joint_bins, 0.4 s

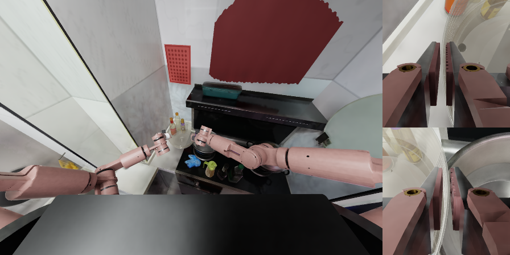R joints -41 119 100 -19 -69 32 75, 637 -33 235, 74 5 -67, -3 -99 -11, 7. L joints -111 -107 131 -71 29 74 -79, 607 194 235, 61 6 -79, 24 -96 11, 5. Torso joints 372. Base. Camera 59 -1 924, 69 0 -72, 0 -100 0

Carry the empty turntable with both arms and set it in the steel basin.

128 128 128 128 128 128 128 0 128 128 128 128 128 128 128 0 128 129 113 121
